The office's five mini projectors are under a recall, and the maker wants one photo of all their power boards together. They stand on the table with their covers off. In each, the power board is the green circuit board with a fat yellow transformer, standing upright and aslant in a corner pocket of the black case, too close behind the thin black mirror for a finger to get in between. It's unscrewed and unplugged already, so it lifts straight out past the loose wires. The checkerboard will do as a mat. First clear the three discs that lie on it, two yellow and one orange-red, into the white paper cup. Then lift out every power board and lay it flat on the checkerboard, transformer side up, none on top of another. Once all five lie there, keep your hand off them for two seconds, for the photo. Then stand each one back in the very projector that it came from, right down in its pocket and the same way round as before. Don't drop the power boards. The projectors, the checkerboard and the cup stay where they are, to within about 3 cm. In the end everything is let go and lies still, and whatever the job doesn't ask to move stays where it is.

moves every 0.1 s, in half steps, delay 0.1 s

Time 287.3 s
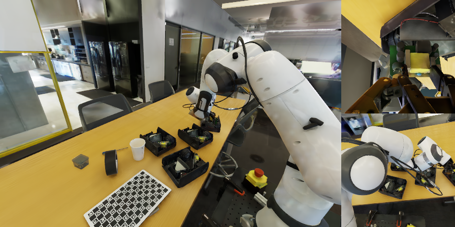C524 R586617494561570538447499585035e554509369

R496496495
R498496494
R502500493
R504504492
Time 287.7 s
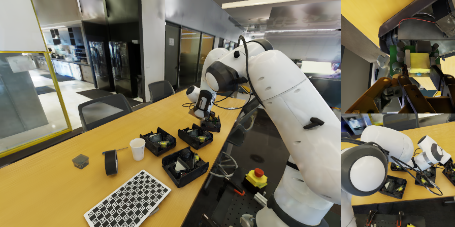C524 R585616494560570539446499584035e555508369

R504504492
R502502495
hold
hold
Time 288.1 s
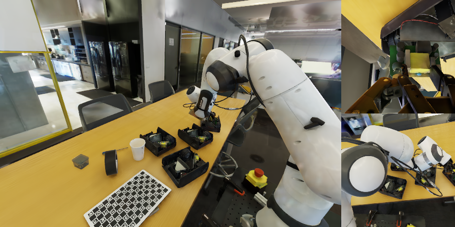C524 R586617493559571538446500584035e555508369

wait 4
R498504501
R498508501
R496514501
R497518503
R499518504
R500522506
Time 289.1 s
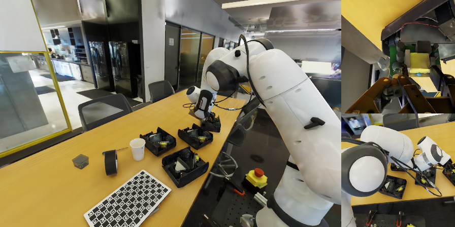C524 R585617492559571538446500584035e555508369

R503526508
R503526509
R503528509
R504528511
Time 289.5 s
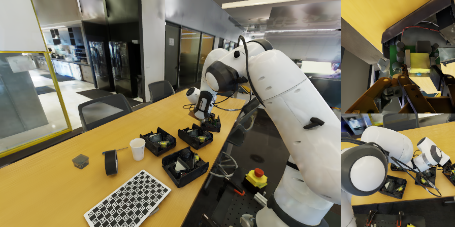C524 R585619492559571538445501584035e555509369

R504526511
R504528516
R501528521
R501526521
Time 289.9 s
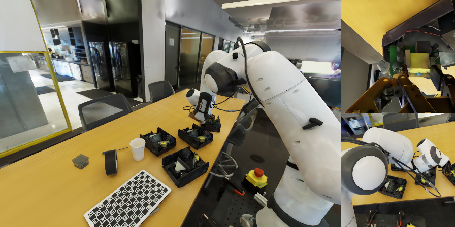C524 R585621492559571538445501583035e554510370

R500522528504504501490
R498518535506504500490
R498514537506504500490
R498516537506504498490
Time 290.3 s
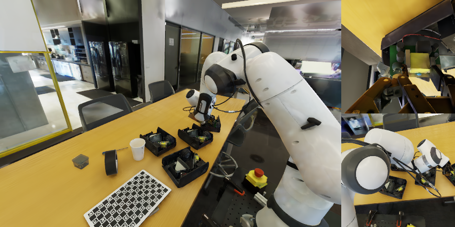C524 R585623492559572538445501583035e554511371

R500520536
R500524530
R503526525
R501522521
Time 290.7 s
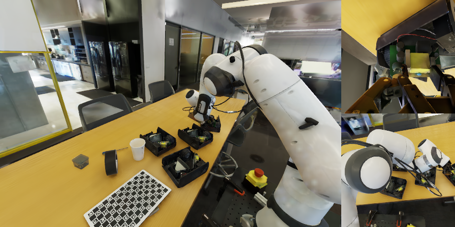C524 R585624494558571538445500583035e554513372

R501518521
R501514519
R501512519
R502512518
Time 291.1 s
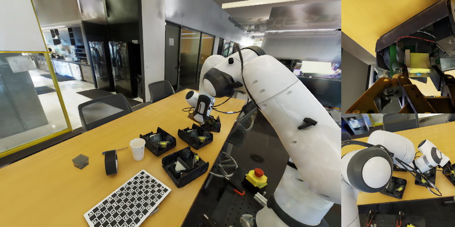C524 R584625495559571538445501583035e554514372

R502512518
R504512516
R502508512
R502504506
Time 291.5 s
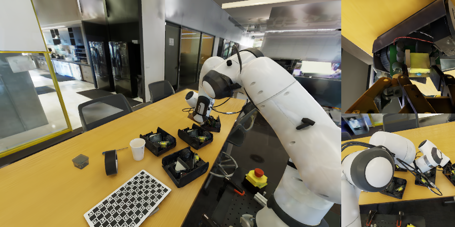C524 R585626497559571539445500584035e554515373

hold
R501496497
R501494497
R501494497
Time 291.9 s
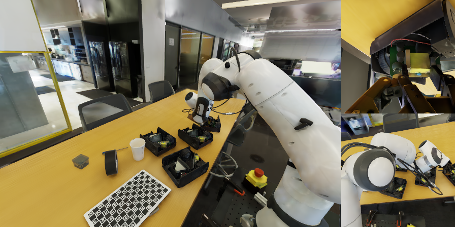C524 R585627497559570539446499584035e553517374

R501496497
R501496496
R501496497
R501496497
R501496497
R501496497
R501496497
R501496496
R501496496
R501498496
R501498497
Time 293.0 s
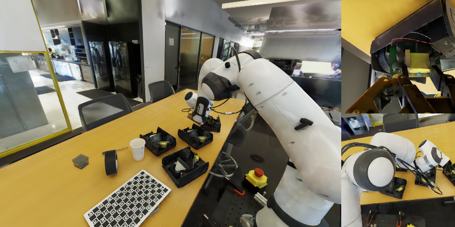C524 R585626497560570539446500584035e553517374

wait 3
R501506497
R501508497
R501514497
R500520500
R500520500
R499526503
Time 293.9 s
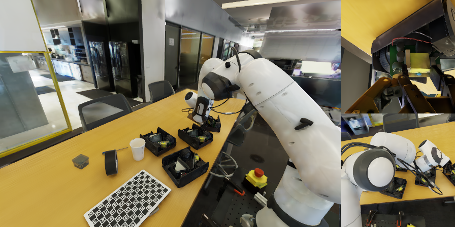C524 R585626497560570538447500585035e553517374

R499530503
R498530505
R498532505
R496534508
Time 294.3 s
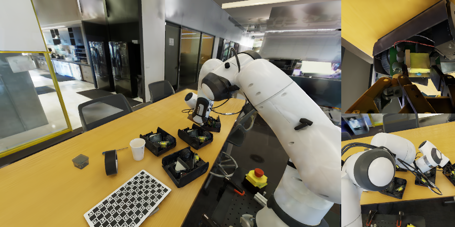C524 R585628496560570538447501584035e553517374

R496530508
R495532508
R495536508
R495534508
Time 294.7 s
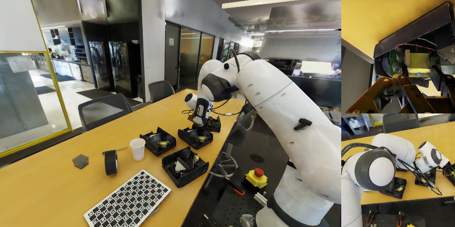C524 R585629496561570537446502584035e553518374

R494536506
R496536506
R494534506
R495532508
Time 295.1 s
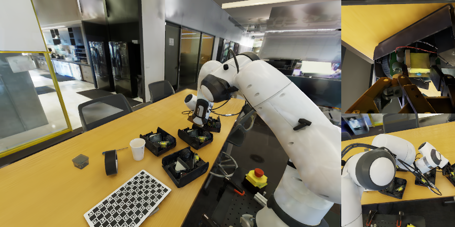C524 R585630496561570537447502585035e553519375

R495530508
R495528508
R495526510
R495526510
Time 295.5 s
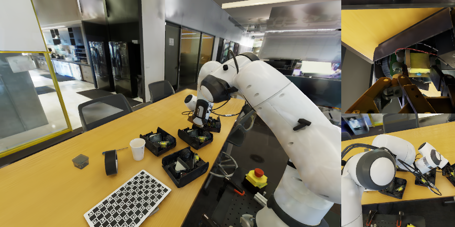C524 R585631495561570537447502585035e553519375

R495522510
R495514510
R495504510
R495502508
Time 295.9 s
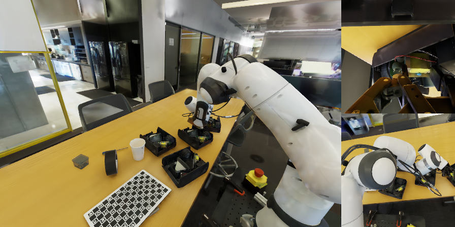C524 R585634496560570538447500585035e552521375

R498502507
R498502505
hold
hold
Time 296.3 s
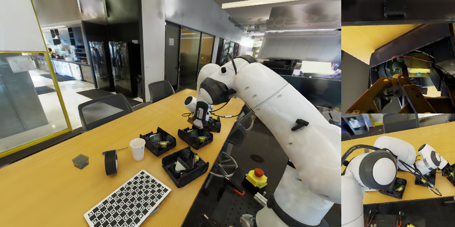C524 R585634496560570538446500584035e552521376

hold
hold
R500502500500500500515
R500502500500500500515
R500502500500500500515
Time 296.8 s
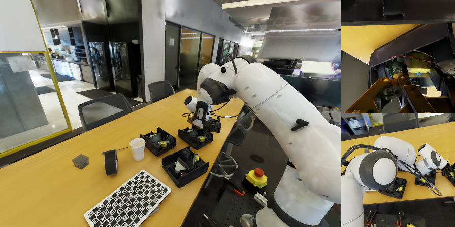C524 R585634496560570538446500584038e552521376

R500502500498500501508
R494500500
R493500498
R493500498
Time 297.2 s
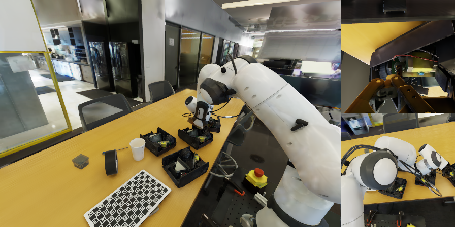C524 R586634497560570538447499585049e553521376

R495500498
R495500498
R495500498
R495500498
R495494491
R495490487
R492460484
R491430482
R484384480
R484348474
R486354462
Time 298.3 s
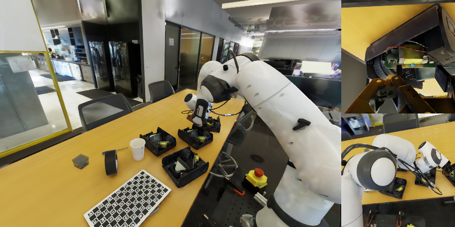C524 R582627499558571540446497584049e553518374

R484376450494502496500
R495422446492502496500
R507458449494502494500
R520480455493502492500
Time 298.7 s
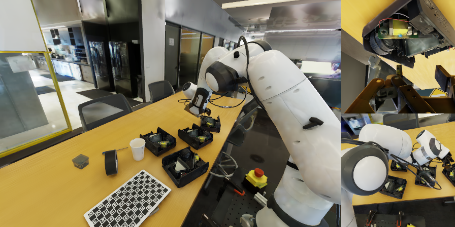C524 R577611499557571541445495584049e555509369

R526486461493502492500
R527484464495502491500
R524480468495502491500
R519480472495502493500
